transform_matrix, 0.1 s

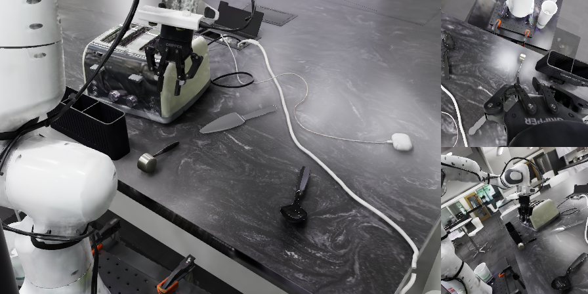R 467 119 158, -43 -7 -90, -27 96 5, 40. Camera -310 -517 738, 67 43 -60, 53 -85 0
matrix: -0.858 -0.274 -0.434 0.467 -0.269 0.960 -0.075 0.119 0.437 0.052 -0.898 0.158; gripper: 0.040

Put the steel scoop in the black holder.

matrix: -0.843 -0.048 -0.535 0.489 -0.064 0.998 0.012 0.096 0.533 0.044 -0.845 0.157
